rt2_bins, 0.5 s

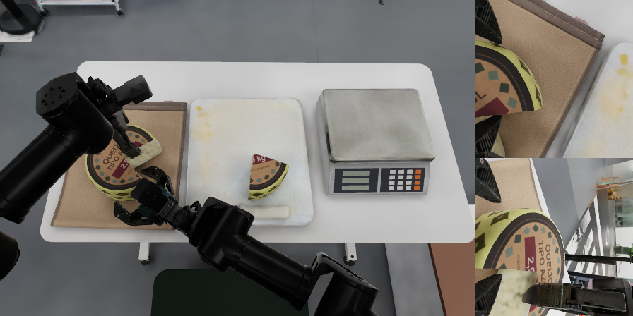R 407 284 65, 49 77 -41, 85 -53 0, 95. L 538 275 68, 8 -15 -99, -89 -46 -1, 94. Camera 170 -9 866, 37 0 -93, 2 -100 1

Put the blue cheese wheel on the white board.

0 133 136 121 128 128 128 0 129 128 116 128 128 128 2
